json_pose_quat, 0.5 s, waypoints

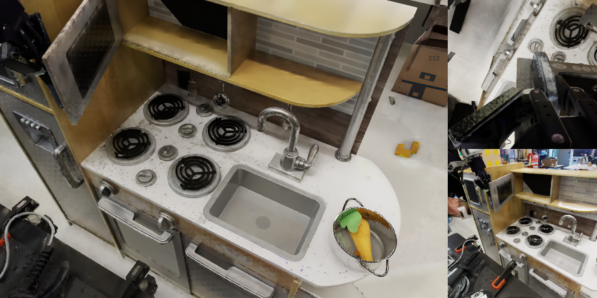R 517 187 413, 14 -23 -96, 84 54 -1, 21. Camera 220 -361 832, 56 34 -76, 52 -85 0
{"arm": {"position": [0.517, 0.187, 0.413], "rotation": [0.116, 0.473, 0.871, -0.070], "gripper": 0.021}}

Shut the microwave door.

{"arm": {"position": [0.527, 0.163, 0.414], "rotation": [0.129, 0.434, 0.889, -0.064], "gripper": 0.000}}
